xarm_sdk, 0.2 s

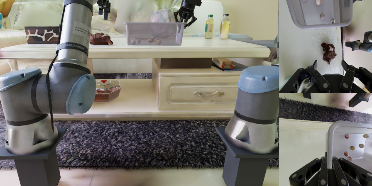R 589 -221 72, 0 24 -97, -2 97 24, 12. L 620 204 144, -26 12 -96, -95 14 27, 88. Camera -559 3 121, 94 0 -34, 0 -100 -1
right.set_servo_cartesian([589.0, -221.2, 72.4, 165.8, 0.1, -179.0])
right.set_gripper_position(112)
left.set_servo_cartesian([620.0, 204.1, 144.3, 164.0, 4.7, -99.8])
left.set_gripper_position(850)

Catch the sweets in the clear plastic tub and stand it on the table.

right.set_servo_cartesian([590.4, -221.1, 72.7, 165.9, 0.2, -178.9])
right.set_gripper_position(464)
left.set_gripper_position(846)
